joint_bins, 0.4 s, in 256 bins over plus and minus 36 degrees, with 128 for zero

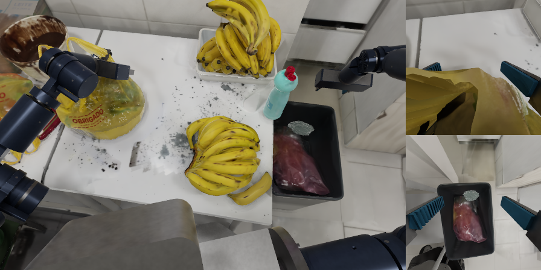R joints -3 48 116 46 -45 27 13, 559 -654 -56, 31 -20 -93, -38 -92 7, 92. L joints -149 -105 138 -52 -21 67 -22, 687 105 97, 54 -28 -79, -45 -89 1, 92. Camera 54 -53 818, 43 -9 -90, -20 -98 0

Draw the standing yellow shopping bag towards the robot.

128 128 128 128 128 128 128 255 144 137 123 88 138 150 124 254
